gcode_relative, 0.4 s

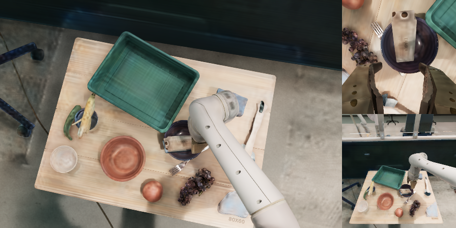R 569 -129 169, -15 16 -97, 95 29 -10, 76. Camera 378 -79 1407, 21 3 -98, 15 -99 1

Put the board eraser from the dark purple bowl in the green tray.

G91 G1 X2.3 Y10.0 Z-9.9 A0.7 B0.6 C1.5 S75.5
